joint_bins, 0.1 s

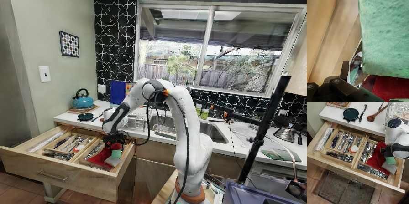R joints -4 28 8 -115 -14 135 52, 559 16 -121, -15 -12 -98, 60 78 -18, 88. Camera -86 472 529, 57 -77 -29, -78 -61 10

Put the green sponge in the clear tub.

128 129 128 128 128 129 128 255
